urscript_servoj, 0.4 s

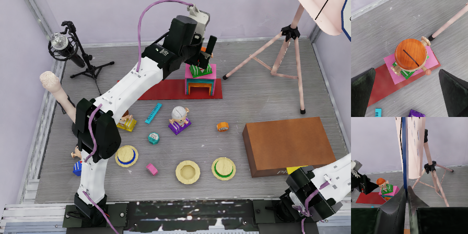R joints -64 71 111 -39 -75 19, 233 -403 550, 98 19 1, 18 -94 -30, 3. L joints -38 117 115 -28 -7 -3, 474 -38 251, 75 -42 -51, -50 -87 -1, 85. Camera -167 13 957, 49 3 -87, -2 -100 -4
servoj([-1.1147, 1.2374, 1.9449, -0.6794, -1.3012, 0.3316]) # right
rq_move(246) # right
servoj([-0.6623, 2.0453, 2.0056, -0.4809, -0.1252, -0.0577]) # left
rq_move(5) # left

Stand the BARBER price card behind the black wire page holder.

servoj([-1.0863, 1.2460, 1.8410, -0.5281, -1.3201, 0.3861]) # right
rq_move(255) # right
servoj([-0.6603, 2.0428, 2.0004, -0.4744, -0.1240, -0.0582]) # left
rq_move(1) # left
